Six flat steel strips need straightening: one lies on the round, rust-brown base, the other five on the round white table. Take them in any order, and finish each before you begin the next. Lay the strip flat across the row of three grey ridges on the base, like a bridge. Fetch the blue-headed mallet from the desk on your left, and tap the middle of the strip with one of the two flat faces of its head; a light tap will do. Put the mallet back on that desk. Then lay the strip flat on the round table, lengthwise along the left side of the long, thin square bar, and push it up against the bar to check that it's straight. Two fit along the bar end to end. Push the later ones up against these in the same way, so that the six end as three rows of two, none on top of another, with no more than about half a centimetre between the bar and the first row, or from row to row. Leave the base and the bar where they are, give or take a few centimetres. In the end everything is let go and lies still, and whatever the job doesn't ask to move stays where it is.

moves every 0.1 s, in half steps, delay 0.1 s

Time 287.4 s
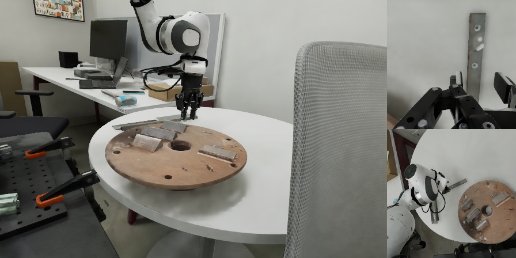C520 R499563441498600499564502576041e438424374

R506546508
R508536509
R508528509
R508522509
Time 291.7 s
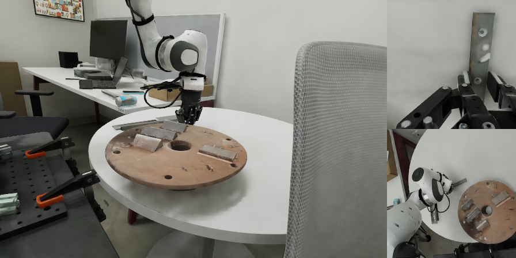C520 R500575442500600500563500577024e441430378

R497346495
R492316487499492502490
R484306473497484501490
R473342449497466501490
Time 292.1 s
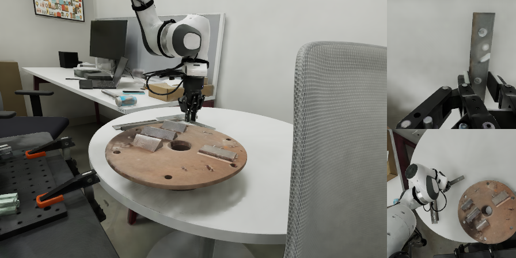C520 R501560443501600501561499579024e437423374

R466380425497450503490
R463420408497436503490
R462444399497428503490
R460452398497424501490
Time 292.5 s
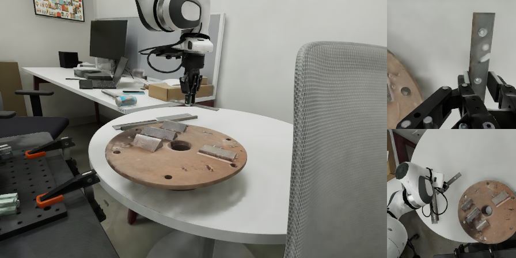C520 R499545434500600500539500592024e430413364

R461452401500422500490
R462450405503420499490
R463448408503420497490
R465446408503420497490
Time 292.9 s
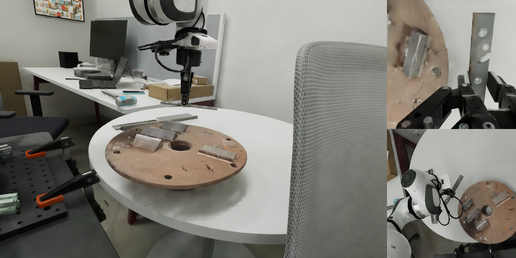C520 R495542420498600499500501600024e426407356

R465446408503420497490
R465446410503420497490
R466448411503420497490
R466448413503420497490
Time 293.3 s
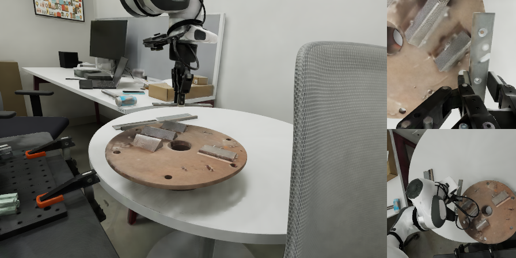C520 R491539406498600498459501591024e419402347

R466448413505422497490
R468448413505422497490
R470450412505422497490
R472464419505428497490
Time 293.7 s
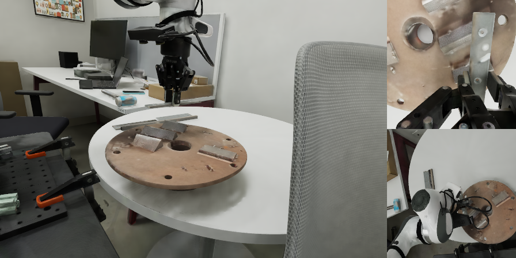C520 R487536393498600498425500566024e411399340

R474478426505436497490
R480504447505454497490
R488526466505470497490
R496536486503484497490
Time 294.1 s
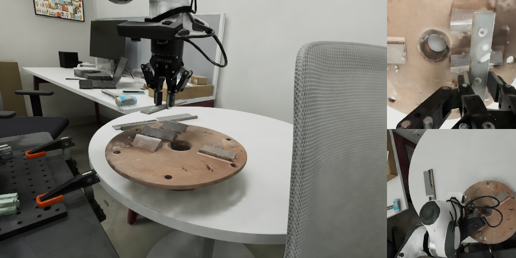C520 R483536382498600498408499540024e406397335

R503538497503492497490
R509530503
R513522506
R515510507
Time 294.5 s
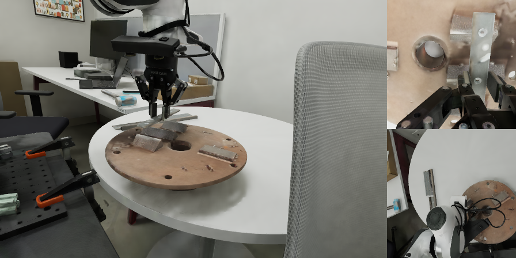C520 R481543380499600499406500534024e408398336

R515504507
R515496507
R515490507
R515488507
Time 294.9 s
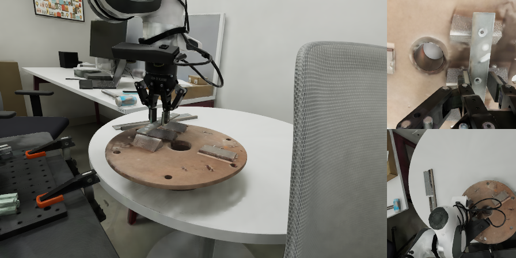C520 R481546380499600499406499534024e411398338

R515486507
R515486507
R515486507
R515486507
R511488506
R507490504
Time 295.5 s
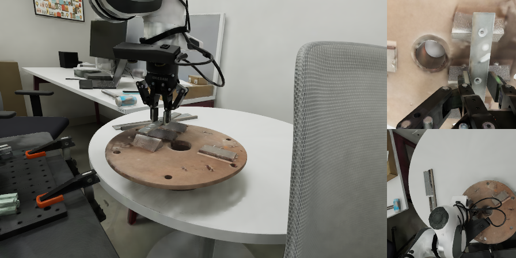C520 R482545380500600500406500534024e411398338

R501494503
R497496501
R496496501
R496498501
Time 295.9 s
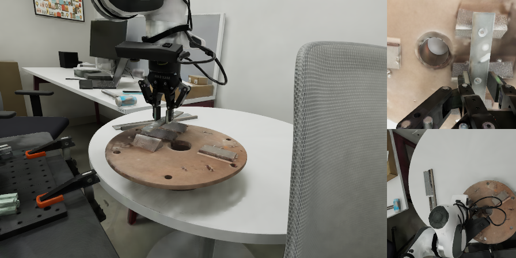C520 R483544381500600500406500535024e411398338

R496498499
R496498499
R497498497
hold
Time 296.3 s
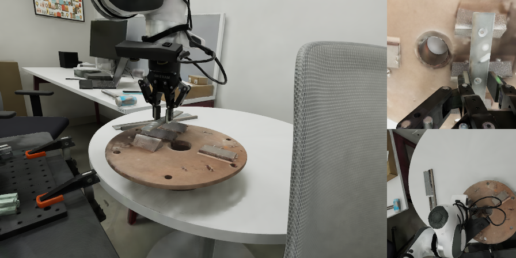C520 R483544381500600500406500534024e411398338

hold
hold
hold
hold
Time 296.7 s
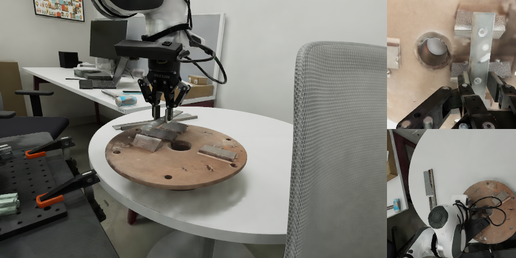C520 R483544381500600500406500535024e410398338

R500512500
R501524503
R503530503
R503536503
R507534504
R509530505
R509524505501500498525
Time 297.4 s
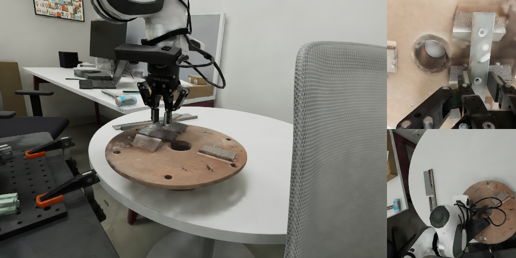C520 R482546380499600499406499535024e412399339

R510520508501500498525
R510516508501500498525
R510516508501500498516
R511516506501500498508
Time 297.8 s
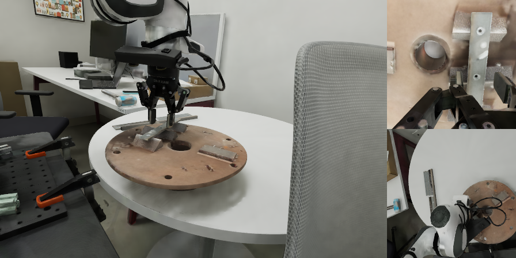C520 R482547380499600499406499535041e413399339

R509516505
R509516505
R505512504
R503508503
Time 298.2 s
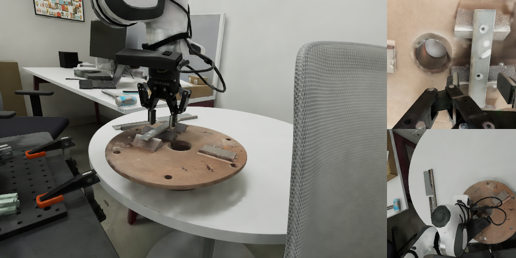C520 R483548381499600500406500535049e414399340

hold
hold
R500496500
R498472499
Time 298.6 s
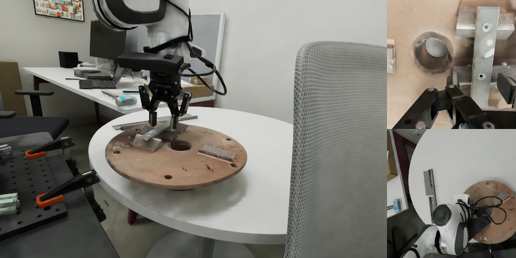C520 R484550381499600499406500534049e415400341

R498448499
R487416519503496499500
R473390535503492499500
R448408582503482497500
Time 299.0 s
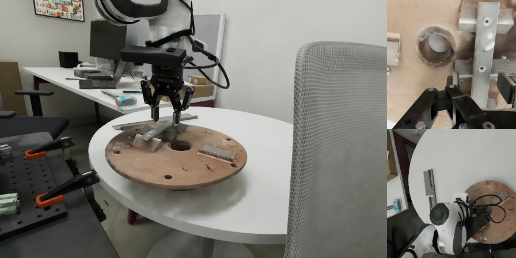C520 R485545383500600500406500534049e413399340

R424436620506474496500
R403474651506468496500
R396500666506468496500
R401514671506468494500
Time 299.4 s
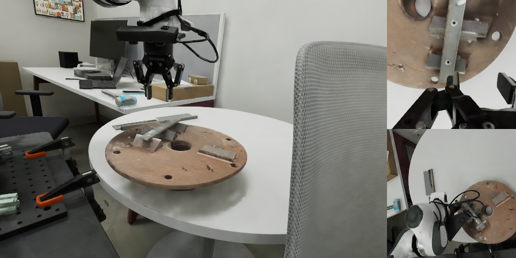C520 R476535401504600504402503519049e405398338

R410522677506468494500
R415528678506468494500
R421532680506466494500
R425534682507466492500
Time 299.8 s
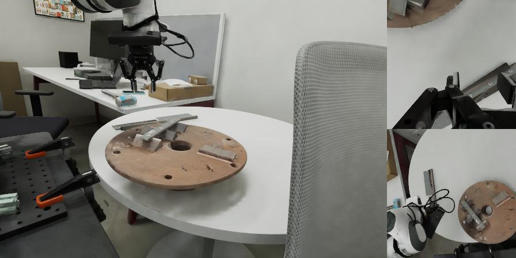C520 R460537428506599509400506500049e407399346

R426534684507466492500
R425534686505466491500
R423534687505466491500
R424534692505466491500
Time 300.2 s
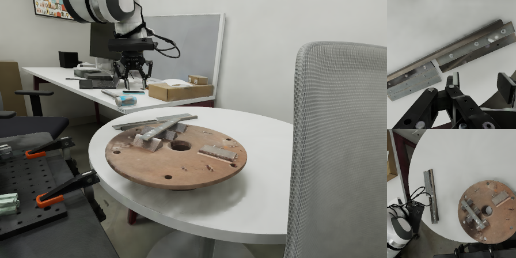C520 R447540454508599515403511480049e413404359

R424534692507466492500
R424536692507466492500
R425536692505466491500
R425536692506466489500
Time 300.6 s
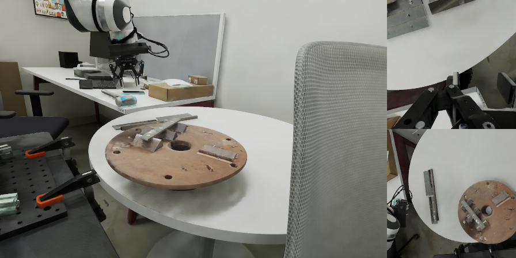C520 R434543482508597522409516462049e416413374

R425536692504466489500
R425536694504466489500
R427538695503464486500
R436536681503464486500
